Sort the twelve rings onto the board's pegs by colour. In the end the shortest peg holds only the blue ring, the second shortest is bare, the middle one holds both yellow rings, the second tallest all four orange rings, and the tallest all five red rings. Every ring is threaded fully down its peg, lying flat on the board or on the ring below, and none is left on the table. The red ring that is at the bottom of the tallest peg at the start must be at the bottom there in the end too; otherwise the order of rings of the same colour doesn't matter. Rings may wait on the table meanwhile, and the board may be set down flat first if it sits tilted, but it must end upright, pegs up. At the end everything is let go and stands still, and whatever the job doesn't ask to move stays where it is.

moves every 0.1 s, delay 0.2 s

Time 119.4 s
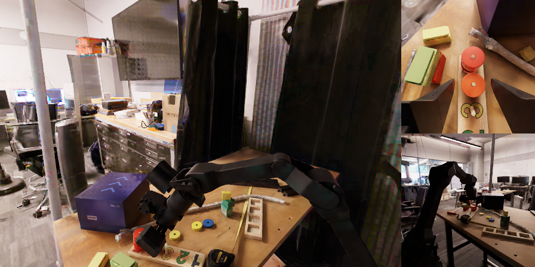C514 R463605366445582516528500596054

R500489500
R500495500
hold
hold
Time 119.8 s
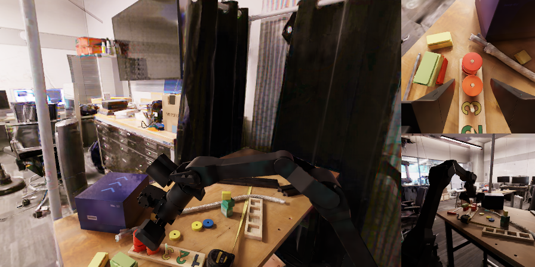C514 R463601366445582517528500596053

R513500517
R539501547501500501500
R548503554502500502500
R528501530
R506500504
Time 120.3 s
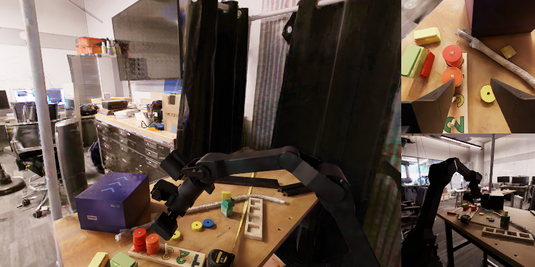C514 R472601377444581517529499596053

R499499498
hold
hold
hold
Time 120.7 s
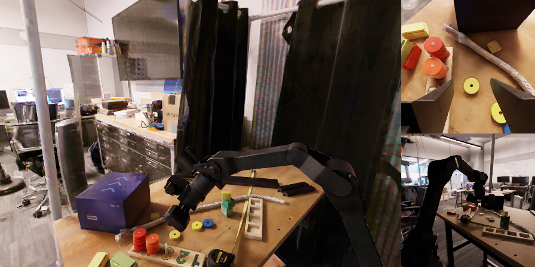C514 R476601381443580518528499596053

hold
R499506500
R499512500
R499515500
R499515500
